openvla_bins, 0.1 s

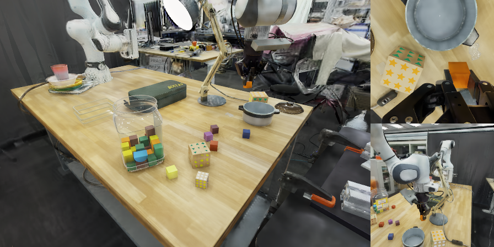R 264 -175 809, 0 85 52, -96 15 -23, 25. Camera 395, -2 -87 -49

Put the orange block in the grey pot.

130 143 135 126 128 127 0
